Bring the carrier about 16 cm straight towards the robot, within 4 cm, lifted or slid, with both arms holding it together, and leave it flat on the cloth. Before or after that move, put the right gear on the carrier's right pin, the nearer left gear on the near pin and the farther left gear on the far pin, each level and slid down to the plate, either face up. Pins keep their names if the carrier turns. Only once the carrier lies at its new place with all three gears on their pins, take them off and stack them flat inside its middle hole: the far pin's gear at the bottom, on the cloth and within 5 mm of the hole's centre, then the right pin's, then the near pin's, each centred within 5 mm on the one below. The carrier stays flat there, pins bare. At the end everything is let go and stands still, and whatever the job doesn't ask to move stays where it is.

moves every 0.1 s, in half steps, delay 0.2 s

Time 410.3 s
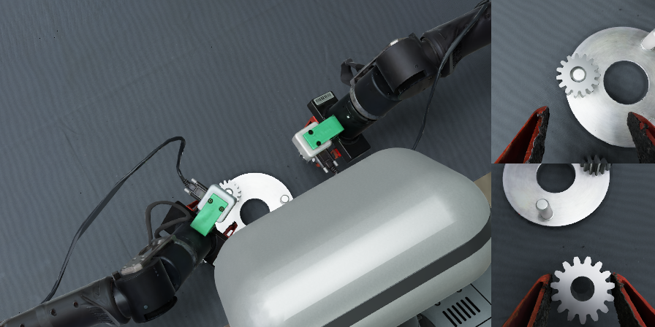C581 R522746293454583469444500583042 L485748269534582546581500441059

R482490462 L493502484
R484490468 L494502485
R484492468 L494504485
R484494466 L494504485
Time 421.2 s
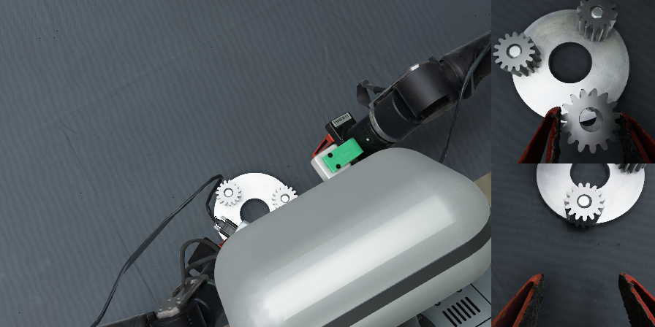C581 R529746286453583468444500583055 L495748256532583545581500442042

R508496502 L507496504
R510496503 L507494504
R510496503 L507494504
R508498502 L507494504
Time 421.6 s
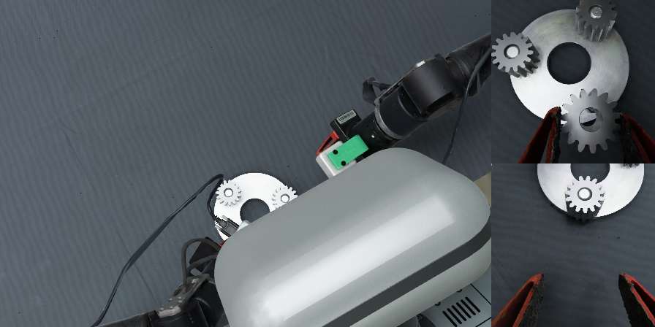C581 R531746287453583468444500583055 L496748256532583545581500442042

R508498502 L505496503
R509498500 L504496500
R509498500
R509496500 L502498501
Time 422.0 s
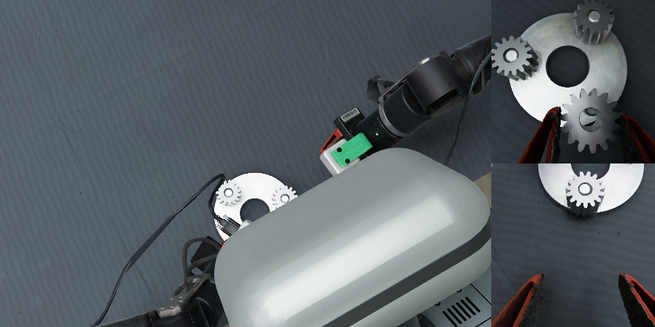C581 R532746288453583468444500583055 L496748257533583546581500442042

R509496500
R508498502 L500502500
R506498501
R508498502
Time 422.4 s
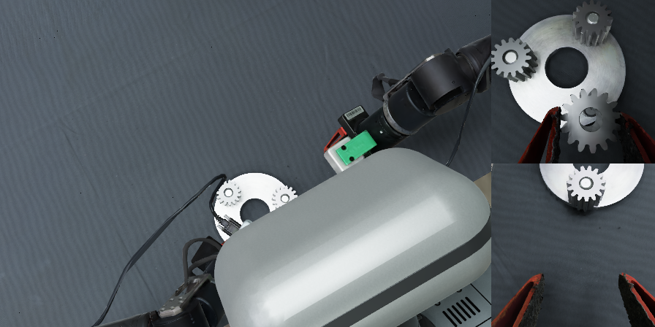C581 R534746289453583468444500583055 L497748257533582546581500441042

R508498502
R506498501
hold
hold
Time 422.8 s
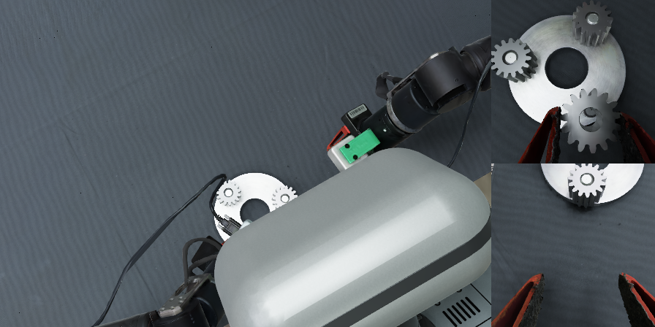C581 R535746289453583468444500583055 L497748257533582546581500441042

hold
hold
L506502501
L512506500
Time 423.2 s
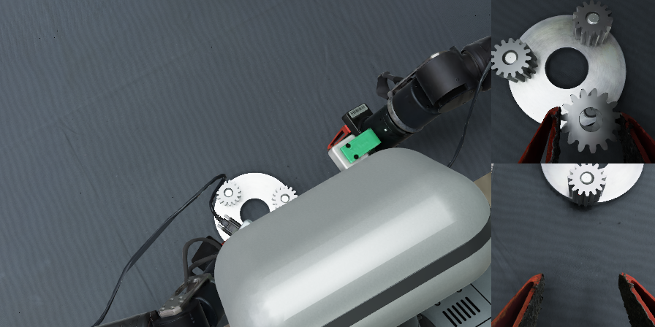C581 R535745289453583468444500583055 L497748257533582546581500441042

L512504500
L507504499
L504504500
L502506501
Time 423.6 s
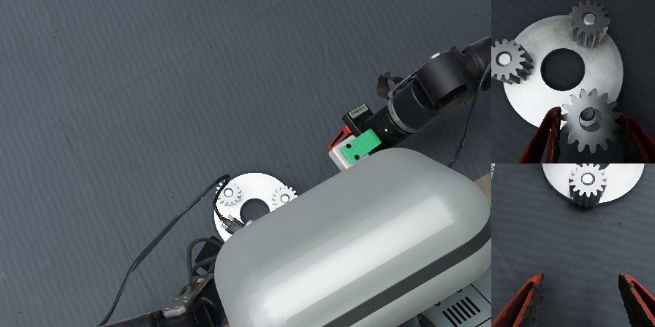C581 R535745289453583468443500582055 L498749257533582546581500441042

L503508499
L502510501
L502510501
L500506500
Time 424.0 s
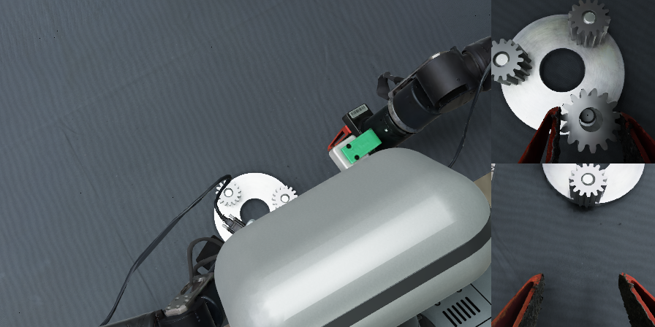C581 R535745289453582468443500582055 L498750257533582546581500441042

hold
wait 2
L499506497
L497510496
L497514496
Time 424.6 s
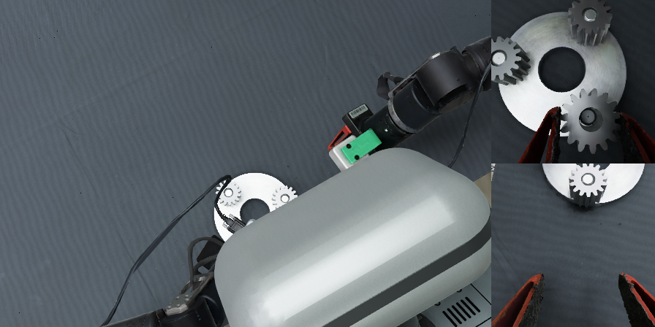C581 R535745289453582468443500582055 L498751257533582546581500441042

L499516497
L499512497
L499510497
L500512500
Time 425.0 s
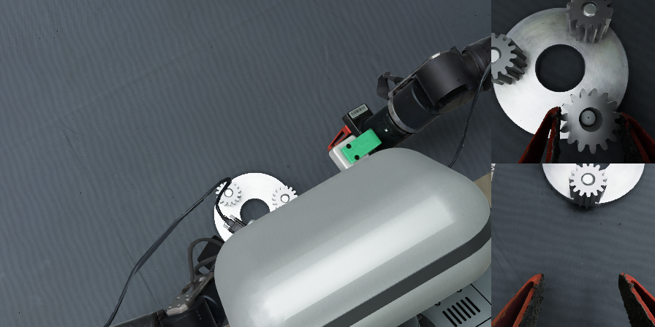C581 R535745289453582468443500582055 L498753257534582546581500441042

L500510500
L500508500
L502506501
L500504500
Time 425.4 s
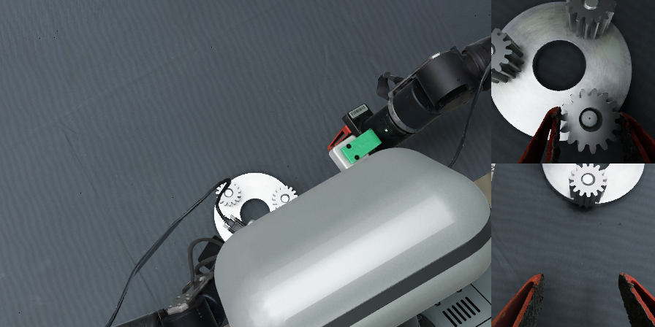C581 R535745289453582468443500582055 L498755257534582546581500441042

hold
hold
hold
L500500500500498500514
L500500500500498500514
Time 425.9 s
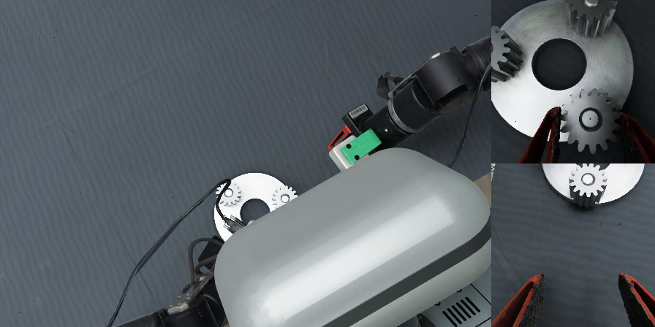C581 R535745289453582468443500582055 L498756257534582546581500441042

L498502499500500500510
L498504499
L499504497
hold
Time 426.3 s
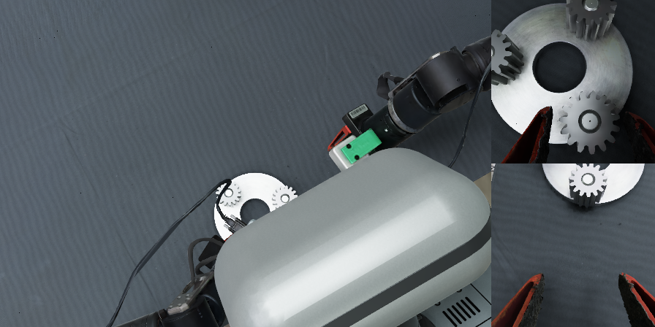C581 R535745289453582468443500582055 L499755258534582547581500441054

hold
L499480502
L500460500
L491460529499500502500
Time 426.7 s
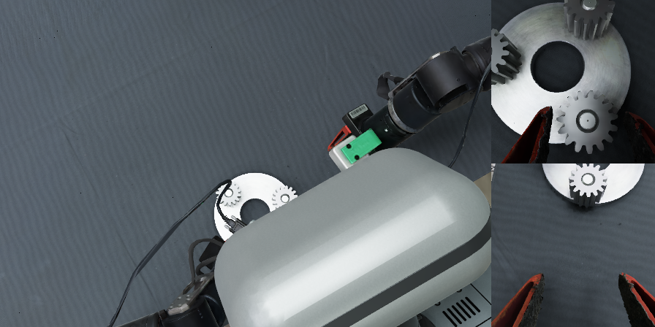C581 R535745289453582468443500582055 L499755257534582546581500441054

L480470560498502503500
L470480582495502509500
L467484587490500513500
L474484579492500514500
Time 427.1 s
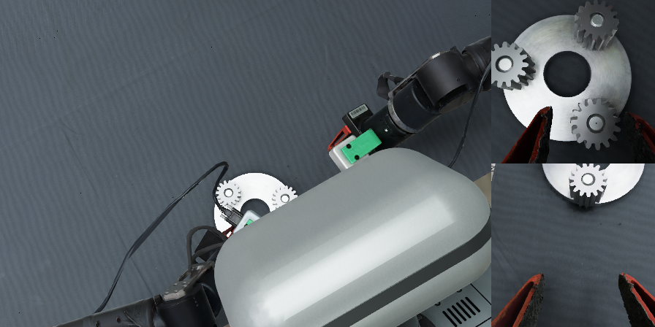C581 R535745289453582468443500582055 L497750261533585542581497441054

L481490572496502511500
L485500556495502509500
L486504545493500508500
L491502536494500506500
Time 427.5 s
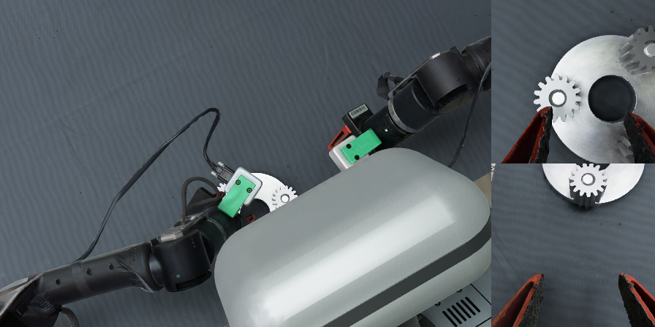C581 R535745289453582468443500582055 L492750274527590535581499442054

L496500523
L500506512
L503512504
L501514503
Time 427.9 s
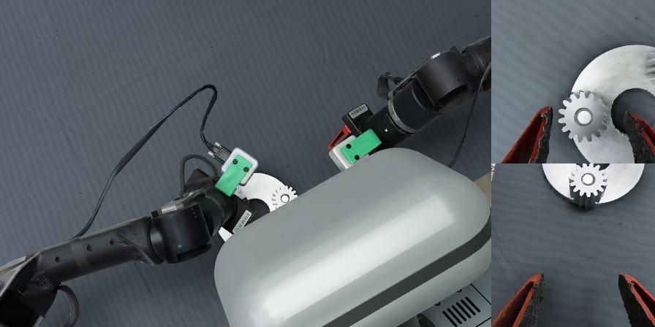C581 R535745289453582468443500582055 L490751279523592532581500442054

L502514501
L502514501
L502514501
L502514501
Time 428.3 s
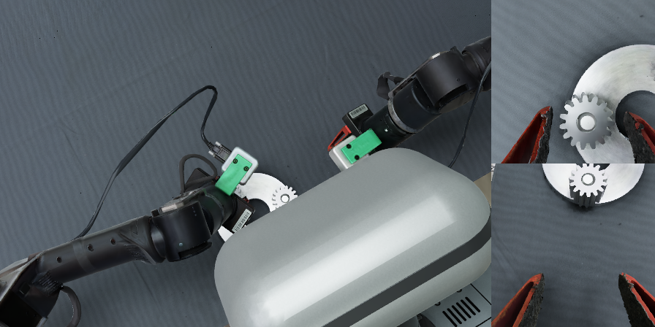C581 R535745289453582468443500582055 L490753279523592533581500442054

L502510501
L502504501
hold
hold
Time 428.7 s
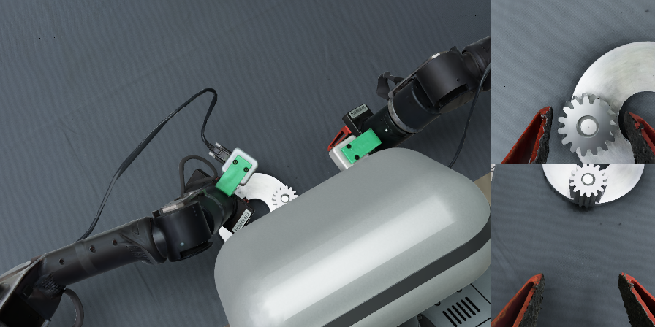C581 R535745289453582468443500582055 L490755279523592532581500442054

hold
L502500501501500498473
L500500500501500498473
L498500499500500500485
L501500498500500500487
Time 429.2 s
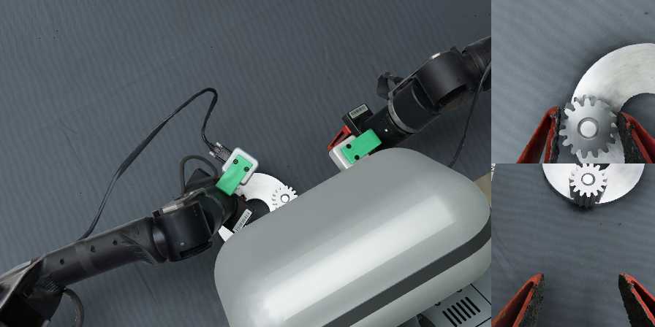C581 R535745289453582468443500582055 L490755280524591533581500442042

L501500498500500500487
L501500498500500500487
L503494504
L505486507
L504476509
L505470507
L505464507
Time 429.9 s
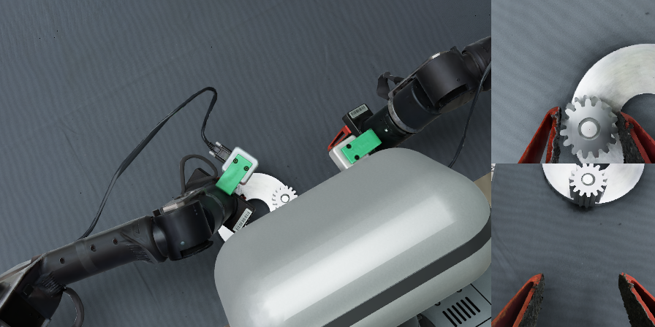C581 R535745289453582468443500582055 L490755280523592532582500442042

L504464509
L505464507
L503464506
L520474488
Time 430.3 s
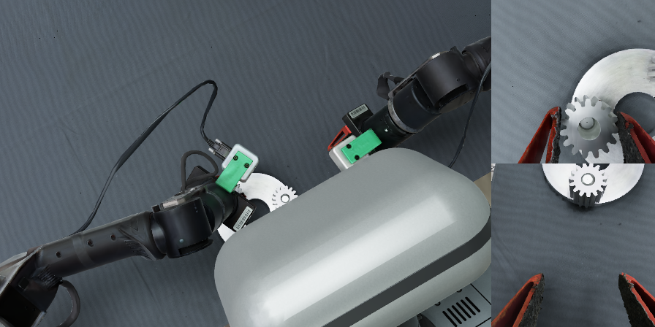C581 R535745289453582468443500582055 L490750280523592532582499443042

L533484470
L532490475
L535504478
L528512486
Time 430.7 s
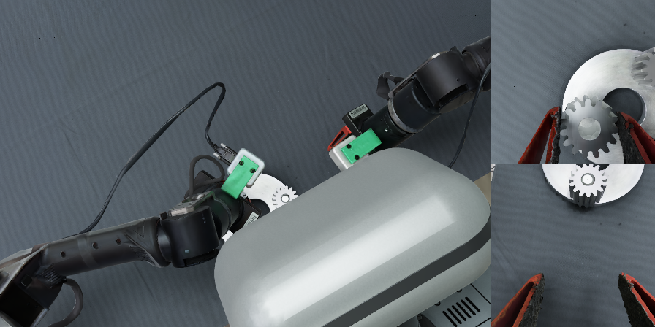C581 R535745289453582468443500582055 L493747276522592532582500443042

L532512484
L530510483
L525506489
L517502494
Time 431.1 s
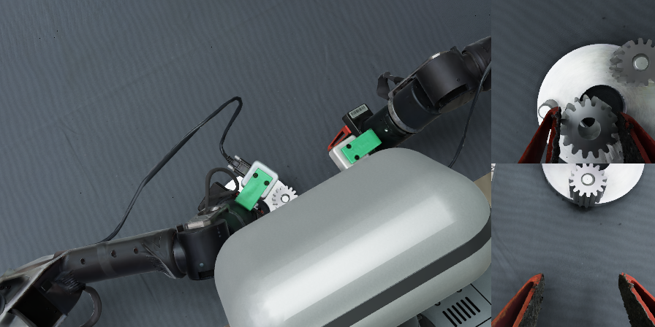C581 R535745289453582468443500582055 L498750272523592532582500442042

L513504498
L508506502
L503510502
L503510504
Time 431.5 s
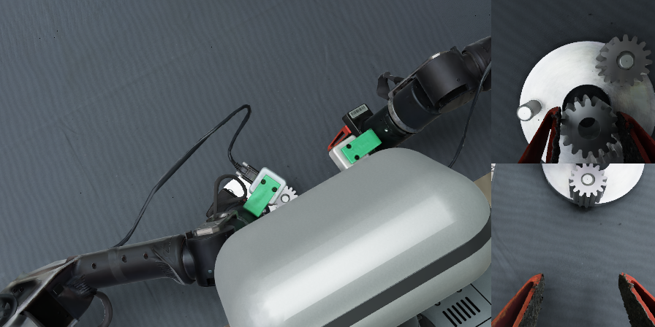C581 R535745289453582468443500582055 L500751271523592532582500442042

L503510504
L500504504
L500498504
L500496504
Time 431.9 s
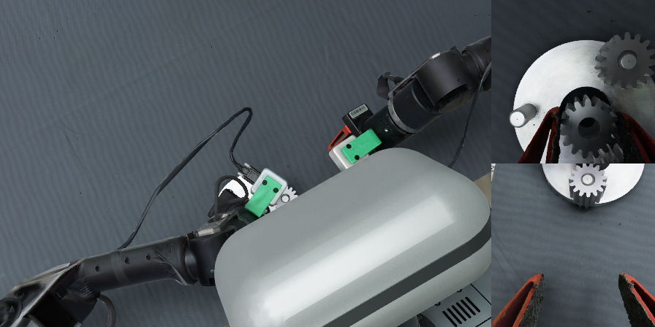C581 R535745289453582468443500582055 L500754271523592532581500442042

L500496504
L500496504
L500496504
L500496504
L501496503
L501496503
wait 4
L498504499
L500508500
L501510498
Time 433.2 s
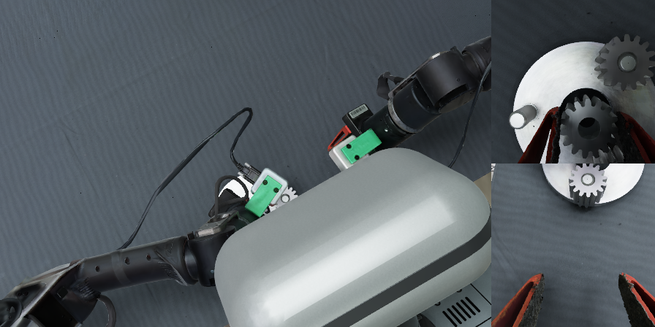C581 R535745289453582468443500582055 L501753272523592533581500442042

L502514497
L503514495
L502514497
L504514497
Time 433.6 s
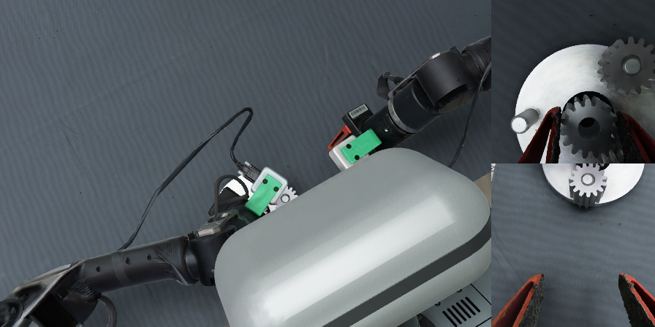C581 R535745289453582468443500582055 L501754272523591533581501442042

L503514499
L503510499
L502506497
L502504497
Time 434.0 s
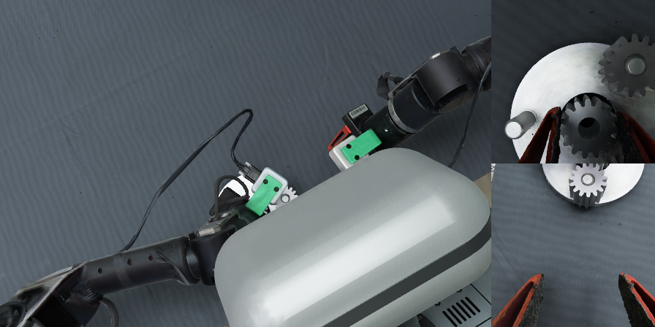C581 R535745289453582468443500582055 L501756272523591533581501442042

L502504497
hold
hold
hold
hold
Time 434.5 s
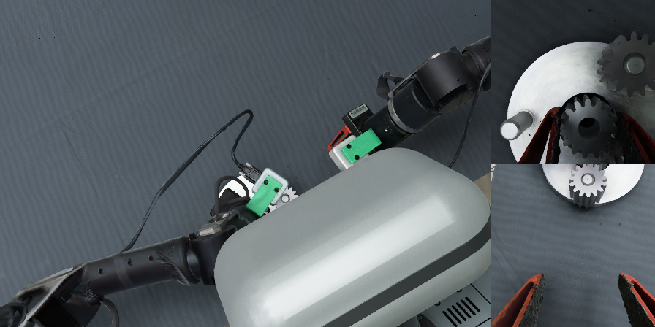C581 R535745289453582468443500582055 L501756272523591533581500442042

hold
L500500500500500500514
L500500500500500500514
L500500500500500500510
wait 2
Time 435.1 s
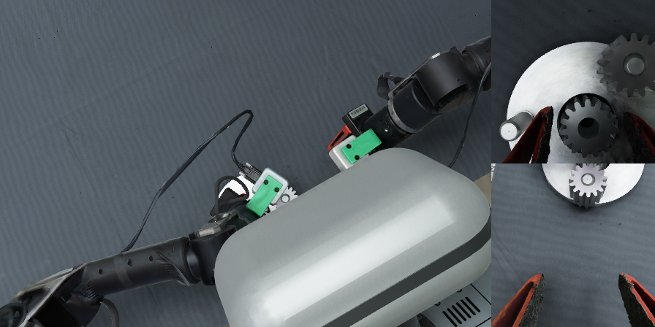C581 R535745289453582468443500582055 L501756272524591533581500442053

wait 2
L500480500
L500460500
L514460508503504499500
L528472516505508498500
L546482516506514494500
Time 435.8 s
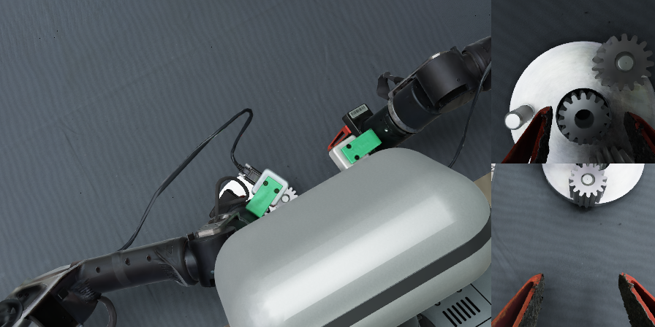C581 R535745289453582468443500582055 L501753272524591533581500442054

L548486517509520491500
L530492512507514492500
L520506509505508496500
L520516509505510496500
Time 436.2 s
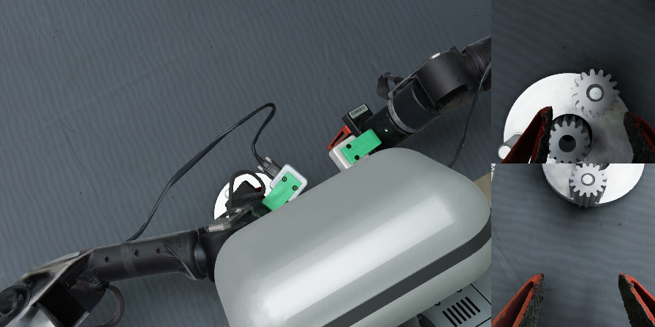C581 R535745289453582468443500582055 L509749274531589534575499434054

L519516506502508497500
L509518500
L504518500
L503518499
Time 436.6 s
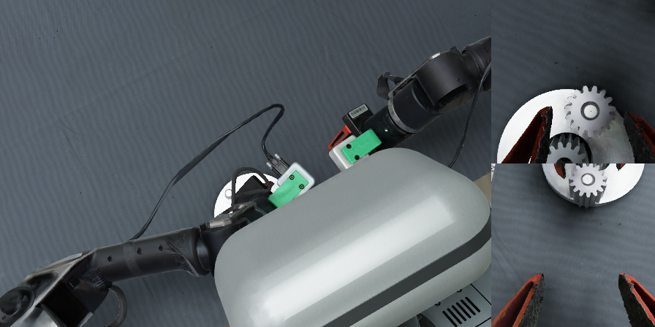C581 R535745289453582468443500582055 L511751276535587535571500429054

L502516497
L501516498
L501516498
L501516498
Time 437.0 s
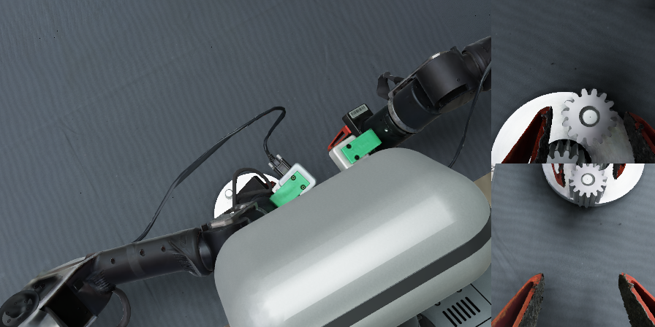C581 R535745289453582468443500582055 L512754276535587535570500429054

L501510498
L501506498
hold
hold
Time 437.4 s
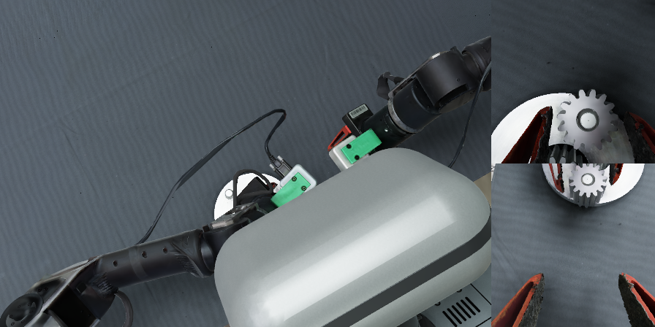C581 R535745289453582468443500582055 L513755276536587535570500429054

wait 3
L500500500500500500473
L500500500500500500473
L500500500500500500485
L500500500500500500487
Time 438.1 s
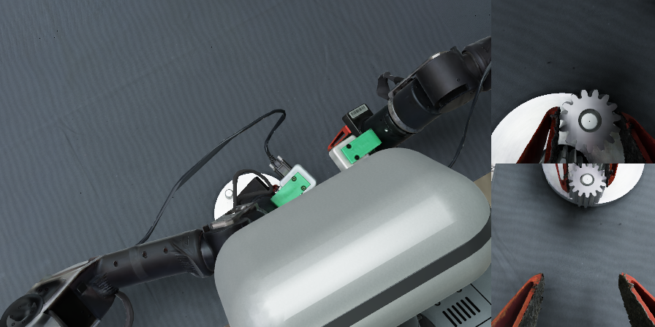C581 R535745289453582468443500582055 L512756276535587535571500429042

L500500500500500500487
L500500500500500500487
L504492505
L510484508
L510476508
L509470509
L507464508
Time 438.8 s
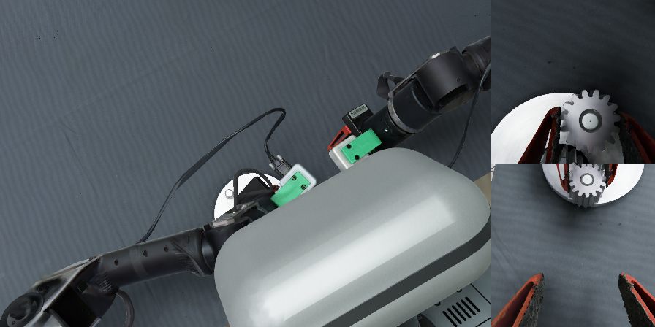C581 R535745289453582468443500582055 L512756276534588534571499430042

L505462507
L506462506
L504464505
L484468496
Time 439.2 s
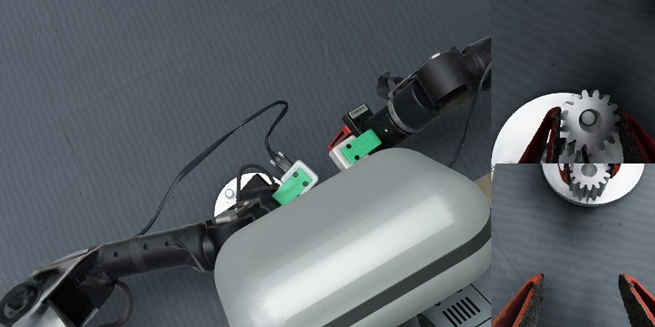C581 R535745289453582468443500582055 L512751276534588534572499430042

L465472485
L467482489
L461496492
L464500491
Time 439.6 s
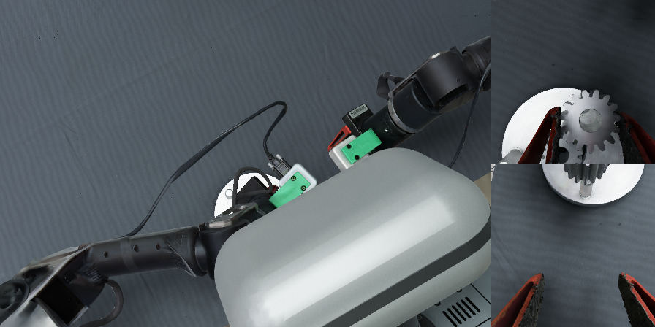C581 R535745289453582468443500582055 L510746274535587534570499429042

L467500489
L467502489
L475500491
L481498494
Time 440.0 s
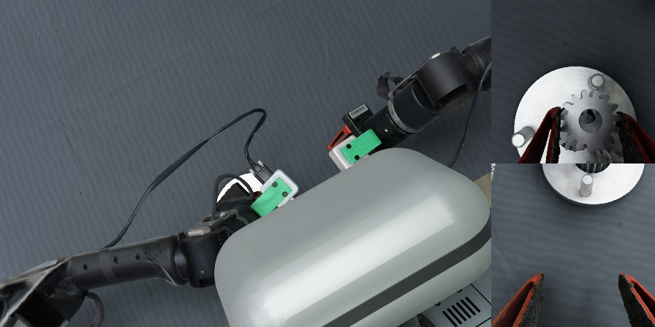C581 R535745289453582468443500582055 L503747272535587534571499429042

L490498497
L495502497
L499506497
L498508499
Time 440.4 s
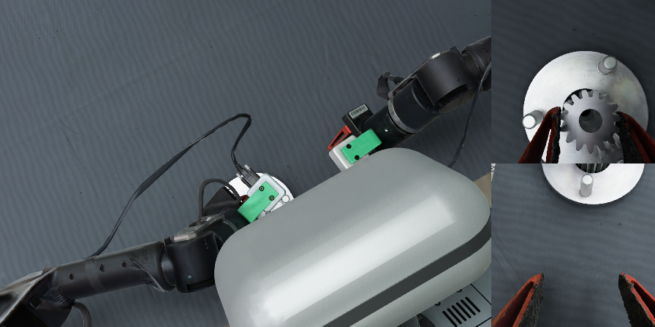C581 R535745289453582468443500582055 L500748271534588534571500430042

L497510501
L497506501
hold
hold
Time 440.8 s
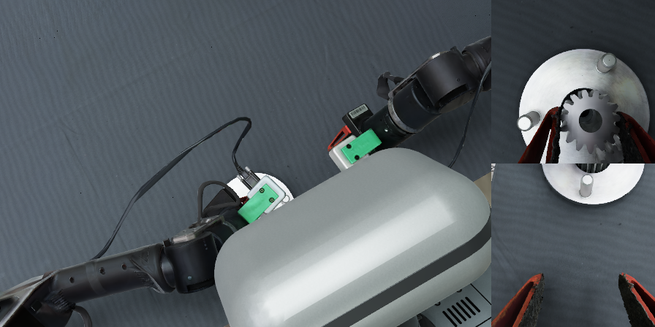C581 R535745289453582468443500582055 L500749271535587534571499429042

L500496504
L500496504
hold
hold
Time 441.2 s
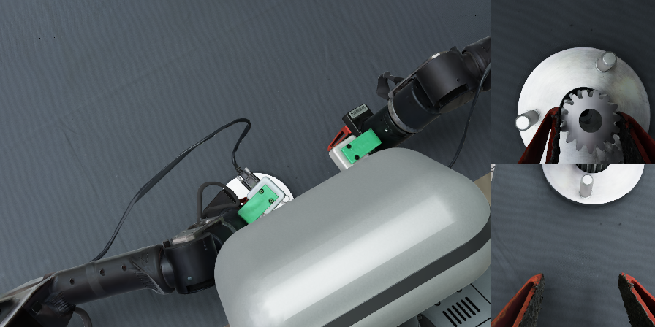C581 R535745289453582468443500582055 L500750271535587534571499429042

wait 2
L498502499
L498506499
L498510499
L500512500
L500508500
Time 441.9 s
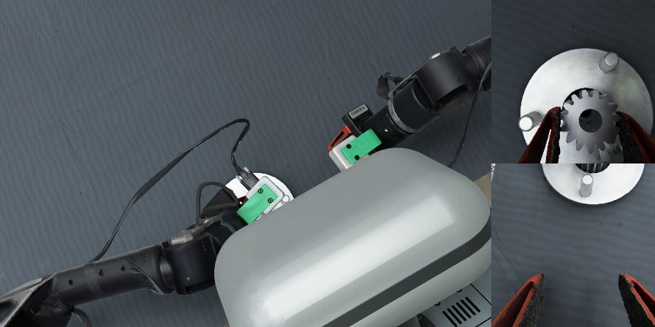C581 R535745289453582468443500582055 L500750271535587535571500429042

hold
hold
hold
hold
